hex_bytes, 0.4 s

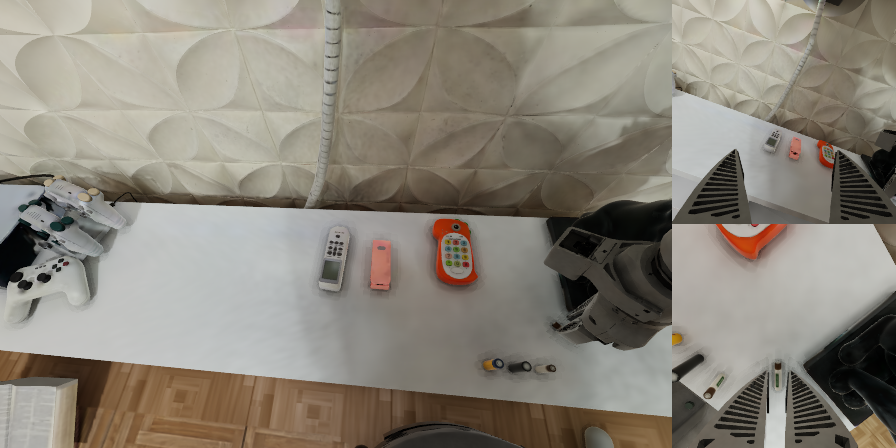R 339 530 88, 13 99 -4, 73 -7 68, 23. L -50 337 -61, 7 39 92, 95 -30 5, 119. Camera 565, -7 87 48, 100 8 0

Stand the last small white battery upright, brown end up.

7FD80E88F7F77FD7FEC9D80080080080080080001E
